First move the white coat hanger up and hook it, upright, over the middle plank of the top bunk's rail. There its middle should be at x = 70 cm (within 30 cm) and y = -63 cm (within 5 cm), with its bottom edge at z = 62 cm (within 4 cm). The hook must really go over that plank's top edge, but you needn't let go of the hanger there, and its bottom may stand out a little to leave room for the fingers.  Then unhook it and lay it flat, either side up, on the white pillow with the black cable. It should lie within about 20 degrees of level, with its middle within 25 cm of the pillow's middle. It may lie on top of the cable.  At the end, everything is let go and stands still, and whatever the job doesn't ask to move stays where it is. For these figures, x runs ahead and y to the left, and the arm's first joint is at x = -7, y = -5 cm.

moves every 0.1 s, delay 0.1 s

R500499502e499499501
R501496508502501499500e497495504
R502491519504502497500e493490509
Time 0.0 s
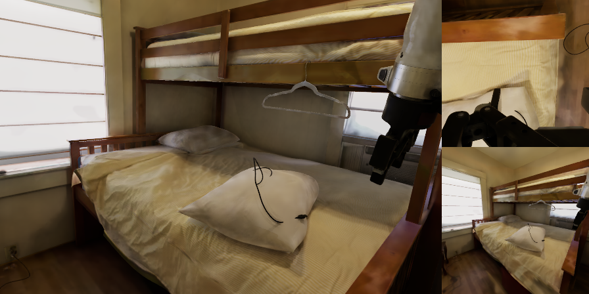C512 R587539376506596529424523439088e669479272

R503485533506503496500e488483515
R504478547509504494500e482475523
R504473561510506492500e475468531
R505470574512507491500e469463539
R506467586514507489500e463460546
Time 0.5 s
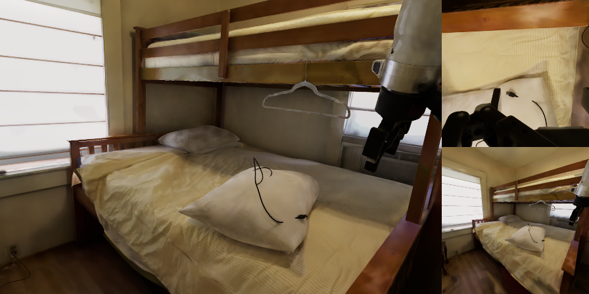C512 R590532390513591539425535444088e664473279

R507466596516508488500e458460553
R508466605517508487500e453461559
R509467612518508486500e449464565
R510468619520507484500e446469570
R511471623521506483500e444474574
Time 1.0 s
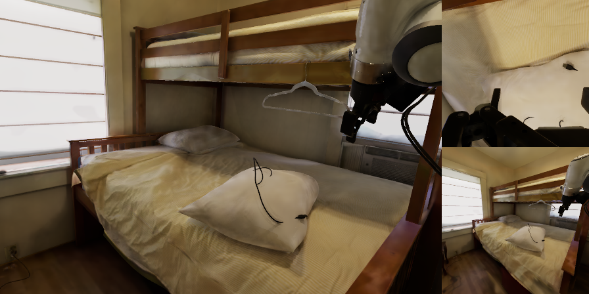C512 R595521421529579555428555458088e654462294

R512474625521505482500e443481577
R512478626521503481500e443489579
R512481624521501480500e444496580
R510485621521499479500e446504580
R509490616520497478500e449511578
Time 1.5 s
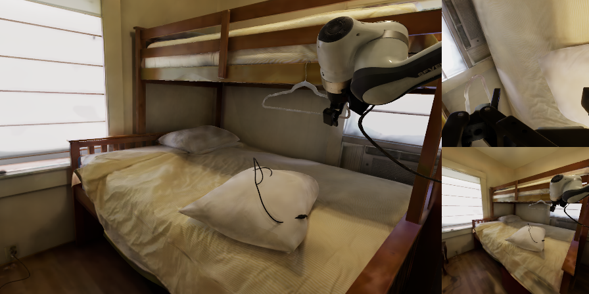C512 R602512467548549572446582480088e635457322

R506494610519495478500e452517576
R504499603517494478500e456522572
R501503595515492479500e460526567
R498506586513491479500e464529562
R496508576511490480500e468530555
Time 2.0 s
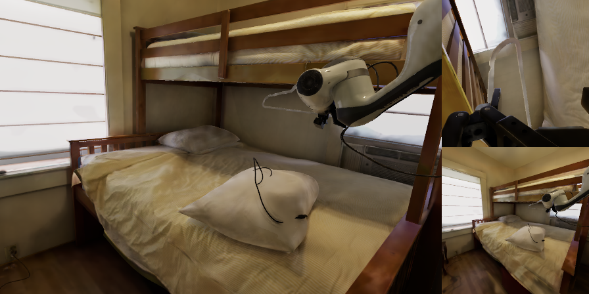C512 R607514501552519583473596494088e621463345

R493509566510490482500e473530548
R492509556508491484500e477528541
R492508547506491487500e482525534
R493506537505493490500e487521526
R495502527504494493500e491515518
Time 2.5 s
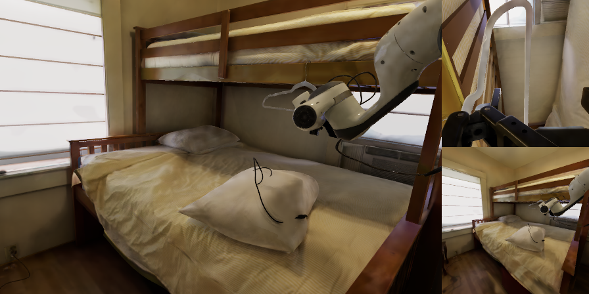C512 R606519518547504588493600500088e613470359

R496498518503496496500e495509511
R497496512502497498500
R498494508
R498494506
R499495505
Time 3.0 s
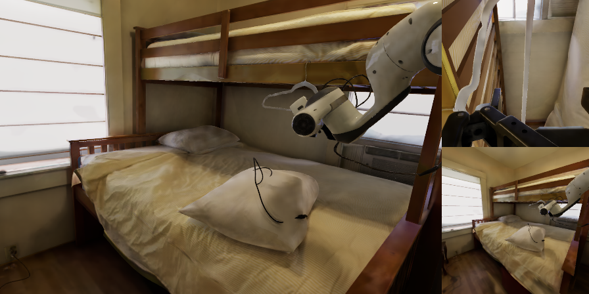C512 R605520522545500589498600502088e611474362

R499496505
R500497504
R500499503
R500500502
hold
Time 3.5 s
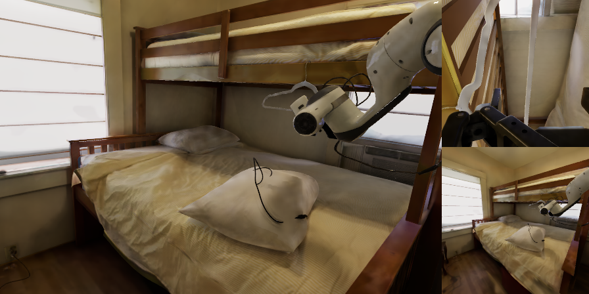C512 R605519523543499590498600502088e611474363

hold
hold
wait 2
R508499512500499500460
R517499525500498500460
R517499525500498500460
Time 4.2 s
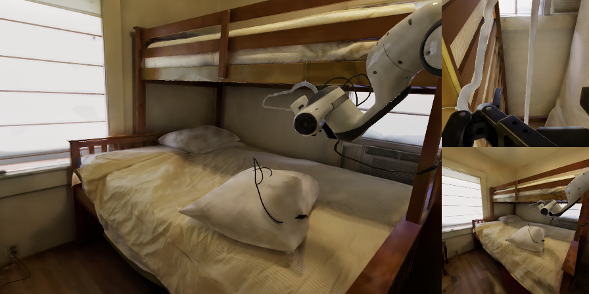C512 R605519525543499590498600502081e612475364

R519499530500498500464
R515500529500499500473
R511499529501499500483
R507499525501499500492
R505500522
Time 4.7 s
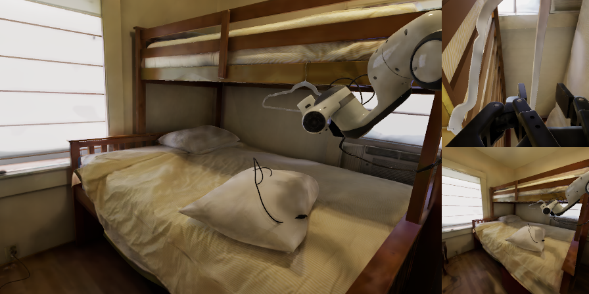C512 R613519534541499591497600502039e613479369

R503499519
R502499517
R502499514
R502499513
R503499512
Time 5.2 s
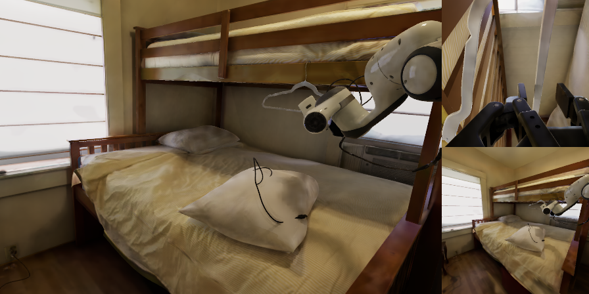C512 R615519540540499592497600503039e613483374

R503499511
R503500510
R501500507499501500460
R500500505499501500460
R499500503499501500463
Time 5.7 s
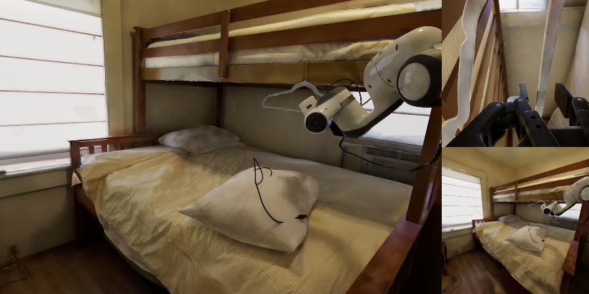C512 R616518543540498592498600503032e614485376

R499500501499501500473
R500500500499501500482
R500501500499501500492
R501501500498501500493
R501501500499501500493
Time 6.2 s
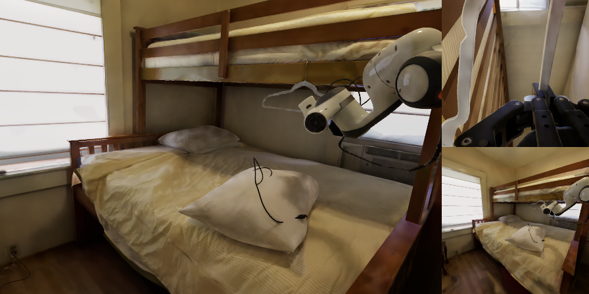C512 R616518544539498592497600503007e614486377

R501501500499501500493
hold
hold
hold
hold
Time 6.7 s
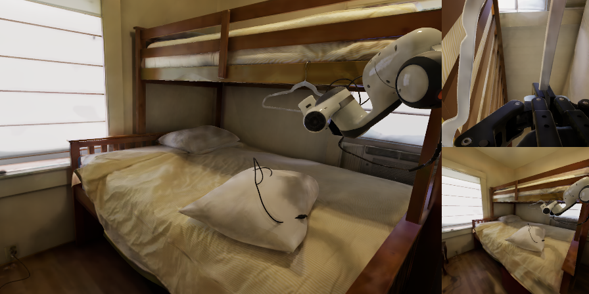C512 R616518544540499592497600503007e614486377

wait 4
R494496493496500503493
R488491487493500506493
R483478481490500509493
R479464475489499510493
R483455477493499507493
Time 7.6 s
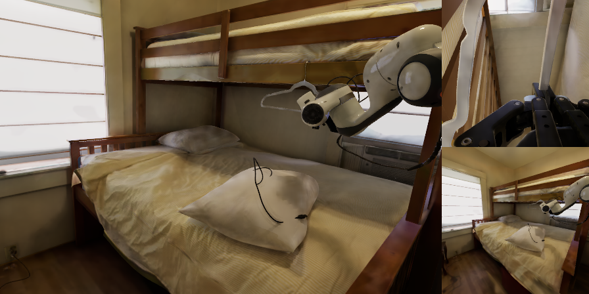C512 R613517542541507591492600496007e614485376

R488454480496499504493
R494470482498499502493
R495486484
R487496476
R477500466
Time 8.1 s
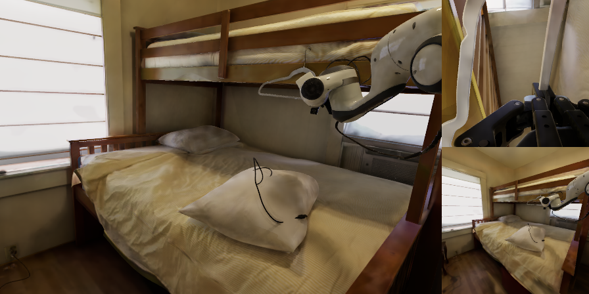C512 R609504539540512591487599493007e615479371

R476498463
R475481458
R477465457
R489447466
R500436476
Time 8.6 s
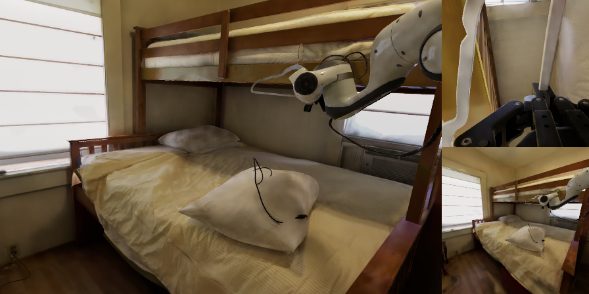C512 R598498531538513592487599492007e615475366

R510431485
R513429494
R511436499
R508444501
R504464501
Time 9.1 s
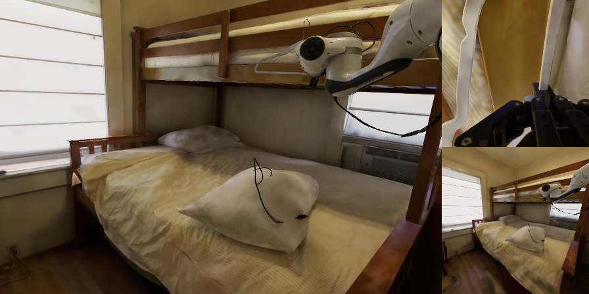C512 R602473529539514591486599491007e617471362

R501480500
R499493500
R498498500
R498499500
R498498499
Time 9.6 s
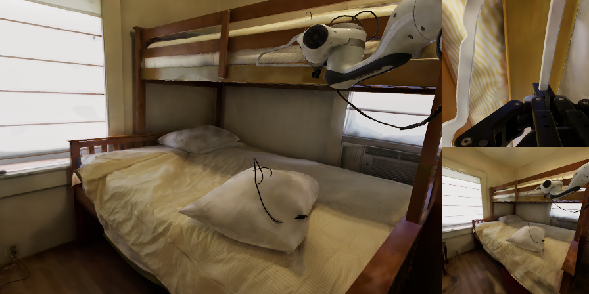C512 R602469530539513591487599491007e618472362

R499497499
R500498499
R501498499
hold
hold
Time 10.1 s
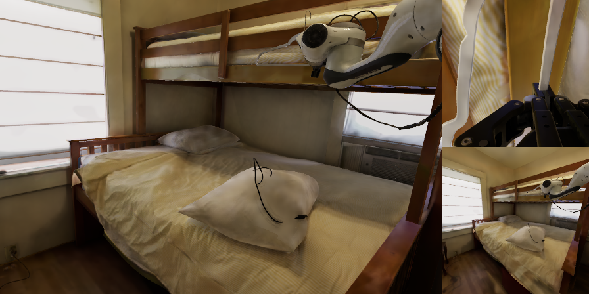C512 R602468530539513591487599491007e618472362

hold
hold
R510501510499501501493
R520501521497501501493
R527500529497502502493
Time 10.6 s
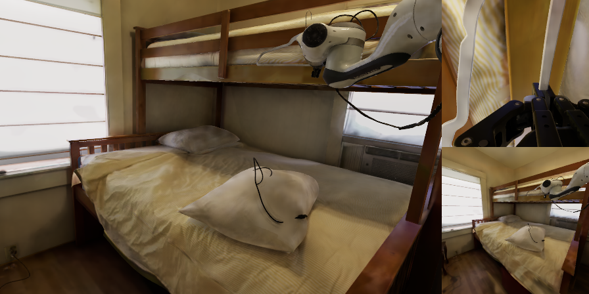C512 R603469530540514590486599490007e618472363

R523502529
R515505525
R504512518
R497516511501497500493
R494517506501497500493
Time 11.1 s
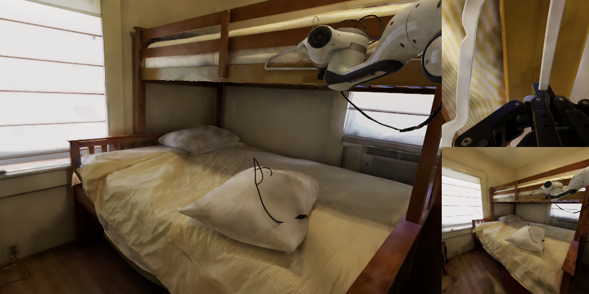C512 R612472537543518588485598488007e619477370

R495514503502497500493
R497512502503498501493
R498510500503498501493
R499510499503498501493
R499511498503498500493
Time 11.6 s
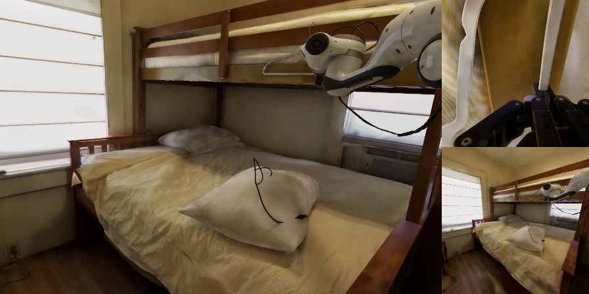C512 R611477539543519589485598487007e619479371

R499511498502498500493
R499510497502498500493
R498507497502498501493
R499504497503498501493
R498504497502498501493
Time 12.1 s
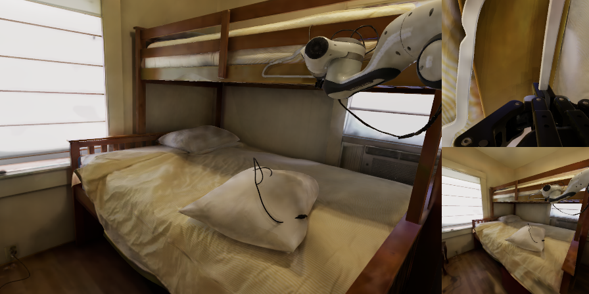C512 R611479539543518589485598487007e619479371

R499504497502498500493
R498504497502498500493
R499504496
R499503495
R498503495
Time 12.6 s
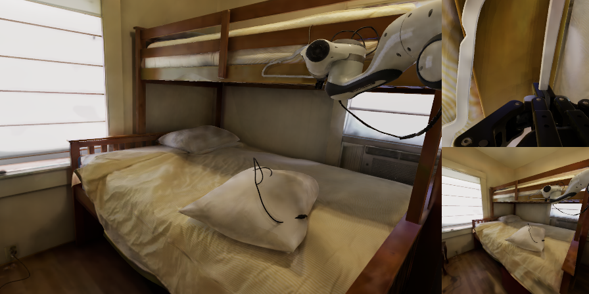C512 R611479540541516590485598489007e619479371

R498503495
R499503496
R500503498
R501503499
R501503500
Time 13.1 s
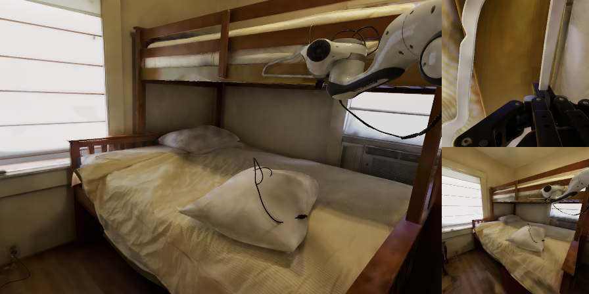C512 R611479538541516590485598489007e619477370

R500503501
R500503501
R500503501
R500503501
R500503501
R500503501
R501503501
R500484501
R499465500
R498455499
R498445498
R498453498
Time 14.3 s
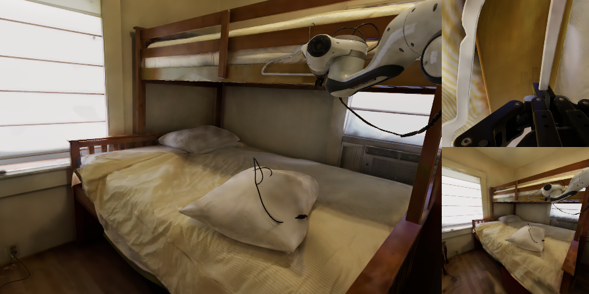C512 R610476538540518590485598488007e619477369

R498464498
R490476489500501501493
R481481480
R476482473499501502493
R472485465498501502493
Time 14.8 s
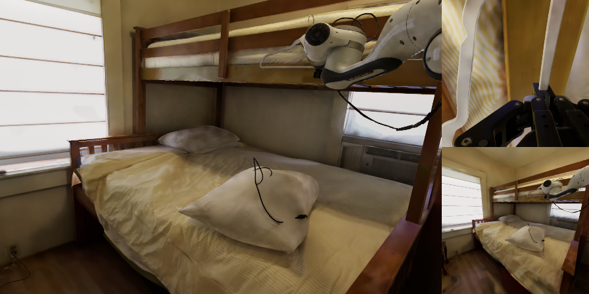C512 R604470534540518590484598487007e618475367

R471488461498502503493
R472491459498502504493
R482490468499502503493
R488501474497502505493
R492512478496503507493
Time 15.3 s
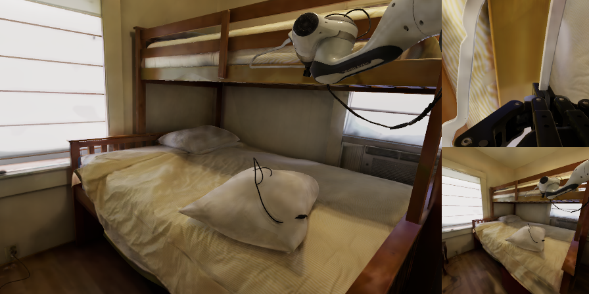C512 R592471524539524589481597483007e616470360

R492522480494503509493
R494516484495503508493
R493518484494503509493
R492520484494503510493
R490525484493503511493
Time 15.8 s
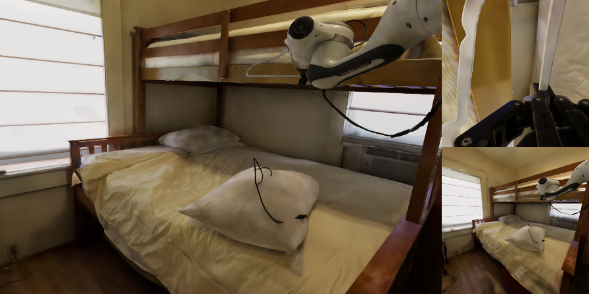C512 R588483518538533586474594476007e616468357

R493516487494503509493
R493517487494503509493
R492519487494503510493
R490525485493503511493
R493516488494503509493
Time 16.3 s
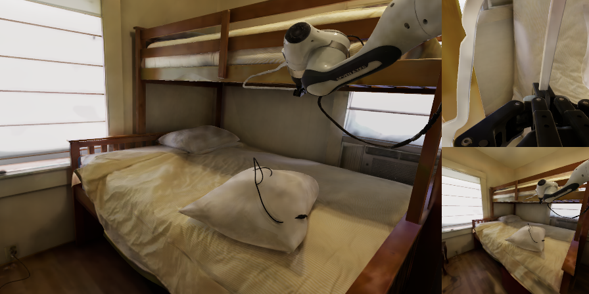C512 R584497514536544582465588468007e616468355

R492517488494503510493
R491518488493503510493
R489524487493504511493
R492515491495503509493
R493517492494503510493
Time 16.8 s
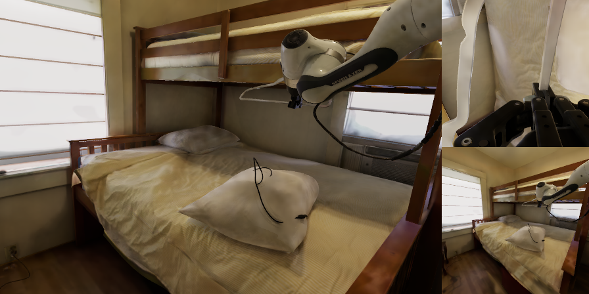C512 R579512508532556576456580460007e616468355

R493520493493503511493
R491526493491503513493
R493516497494502511493
R494519501493502511493
R494522504492502513493
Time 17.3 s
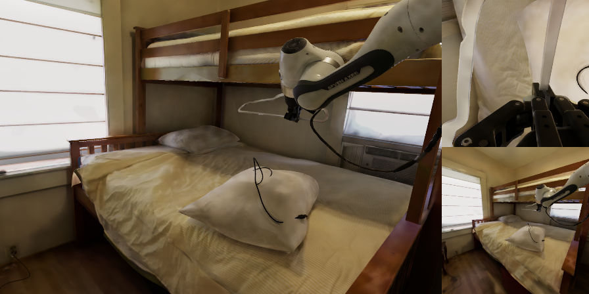C512 R577524503529566569447571454007e615468355

R494529506491502515493
R495533510489501516493
R498535513488501516493
R499528515490500514493
R502527519490500515493
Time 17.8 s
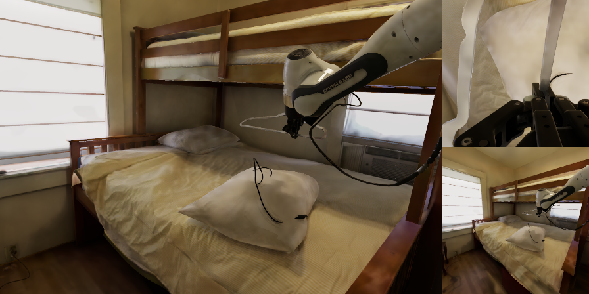C512 R576541500521580557434554448007e616470359

R503527521489500516493
R503520522490500515493
R506520527490500516493
R507520531490500517493
R506514531492500515493
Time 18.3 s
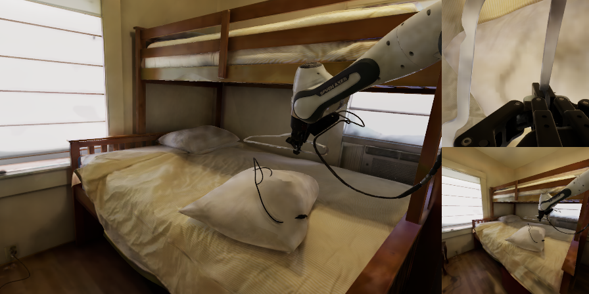C512 R580558500507591540424531443007e619474366

R509517533490500515493
R509519534489501516493
R506514532490500515493
R507518533491500515493
R507522532492500515493
